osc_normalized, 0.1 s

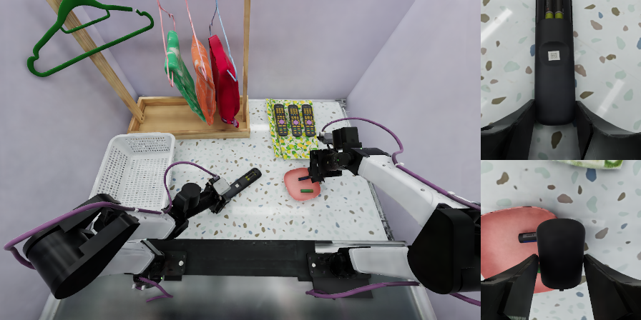R 316 -279 66, 39 7 -92, 11 -99 -3, 50. L 238 86 19, 54 -71 -45, -79 -61 1, 46. Camera 29 26 703, 47 0 -88, 1 -100 0

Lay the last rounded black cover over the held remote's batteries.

[-0.001, 0.083, 0.005, 0.005, 0.001, -0.063, 0.80, 0.000, 0.000, 0.000, 0.000, 0.000, 0.000, 0.99]
